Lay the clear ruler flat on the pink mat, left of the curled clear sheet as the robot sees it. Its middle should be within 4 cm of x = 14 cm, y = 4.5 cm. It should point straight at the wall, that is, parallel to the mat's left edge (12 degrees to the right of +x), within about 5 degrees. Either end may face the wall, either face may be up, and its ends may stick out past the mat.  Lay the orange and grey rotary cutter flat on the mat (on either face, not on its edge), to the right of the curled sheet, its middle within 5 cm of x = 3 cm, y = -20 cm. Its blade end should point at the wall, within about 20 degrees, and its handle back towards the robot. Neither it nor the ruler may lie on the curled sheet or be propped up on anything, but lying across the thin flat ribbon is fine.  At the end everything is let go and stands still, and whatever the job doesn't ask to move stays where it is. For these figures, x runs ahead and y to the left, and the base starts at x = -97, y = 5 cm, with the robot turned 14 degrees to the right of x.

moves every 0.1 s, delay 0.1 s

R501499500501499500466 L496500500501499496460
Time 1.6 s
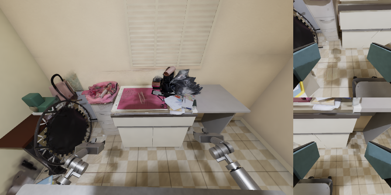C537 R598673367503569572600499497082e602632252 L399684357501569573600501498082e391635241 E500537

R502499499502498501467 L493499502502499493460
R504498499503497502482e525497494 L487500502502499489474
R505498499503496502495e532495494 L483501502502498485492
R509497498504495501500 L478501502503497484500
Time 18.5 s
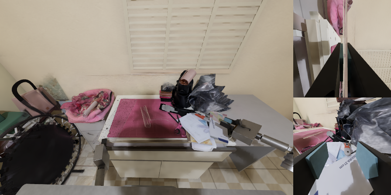C537 R621629361444521580582500557049e662589244 L426653344475501597501400501003e422630220 E500537

L552504501500490499498
L548502503501490500498
L536505504501494500498e504501565
L521509502501497501498
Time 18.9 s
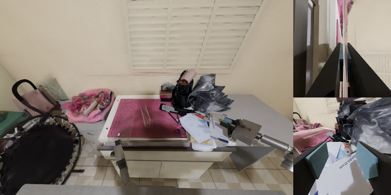C537 R621629361444521580582500557049e662589244 L446657343459502591500400502003e429631240 E500537

L511507503
L504506504
L501505501
hold
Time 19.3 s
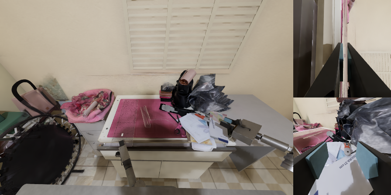C537 R621629361444521580582500557049e662589244 L450660344457500590500400500003e431630254 E500537

hold
hold
R498502503497500498500 L500500500500500500523
R497503507494500496500 L500500500500500500523
R495503513492500494500 L500500500499500500512
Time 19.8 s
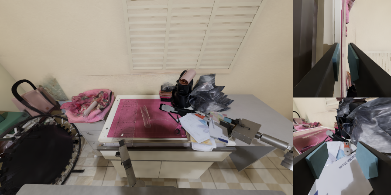C537 R620629362445524580582501557049e662587246 L450660344457500591500400500019e431630255 E500537

R493504517489501492500
R492503519488501491500 L498500497500501500500
R492503519489500491500 L496501493500502500500
R493502520489500490500 L494501487500504500500
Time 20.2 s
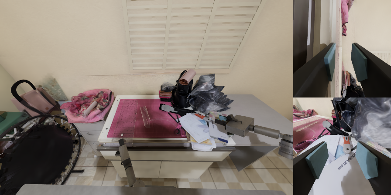C537 R617632369449545574583502556049e663578256 L450658344458500591499400500025e429631253 E500537

R493502520489500490500 L491501482500506500500
R493500521489500491500 L488501477499508500500
R492501520489500491500 L486501474499509501500e465509457
R492504520489500490500 L487502476500508501500e473505457
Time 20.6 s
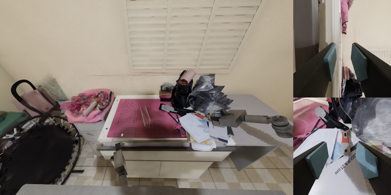C537 R614635376457565563583502555049e659569271 L446658336468500595499400499025e416635244 E500537

R491505519488500491500 L487503478499505500500
R491502516491500494500 L492501484499504500500
R492502511494500496500 L495500490500503500500
R495501505497500498500 L497500495e499498484
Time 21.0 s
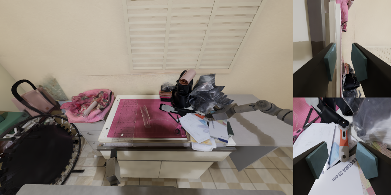C537 R612637383466579551584501555049e651572284 L441659328476500597500400500025e407636232 E500537

R497500502 Le504498486
hold
hold
hold
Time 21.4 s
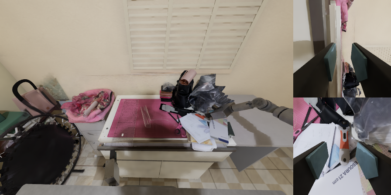C537 R611637384467580550583500555049e648572287 L441659327477499597500400499025e406636229 E500537

R499505502
R498510505499501499500
R496518508497501498500
R495524511497500498500e478517515
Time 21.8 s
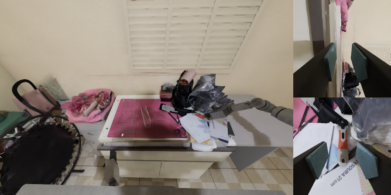C537 R611639386468581550584500554049e647574288 L441659327477499597500400499025e406636228 E500537

R494523509e480520511
R492519507499500500500
R495515505
R498512503
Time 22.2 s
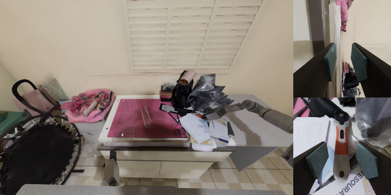C537 R609649390470583547584500554049e639579293 L441659327477499597500400499025e406636229 E500537

R499506501
R499502500
hold
hold
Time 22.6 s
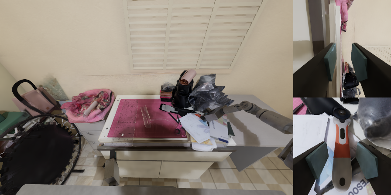C537 R609650390470583547584500554049e638580294 L441659327477499597500400499025e406636228 E500537

R500500500500500500460
R500501500500500500460
R499501500500500500467
R500500500500500500473
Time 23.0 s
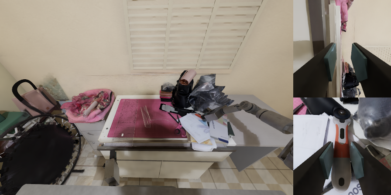C537 R609650390470583547584500554028e638580294 L441659327477499597500400499025e406636228 E500537

R500500500500500500473
R500501500500500500473
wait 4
R501493499501500501490
R502486498503501502490
R499478490504503503490
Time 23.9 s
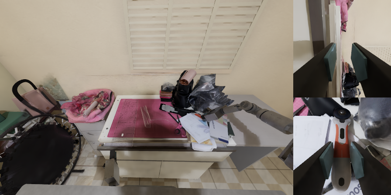C537 R608648390469581549584500554028e641579291 L441659327477499597500400499025e406636229 E500537

R495471482504504503490
R477476481504507502490
R461484482503510501490e508497493
R450493486502508500490e492505506
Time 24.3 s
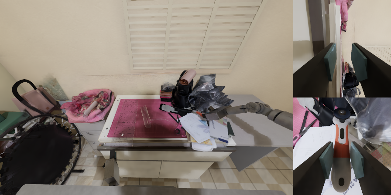C537 R600638382474578557591500542028e647575287 L441659327477499597500400499025e406636228 E500537

R442500491502508501490
R440502492502507501490
R440502492502507501490
R440502491502507500490e457528520
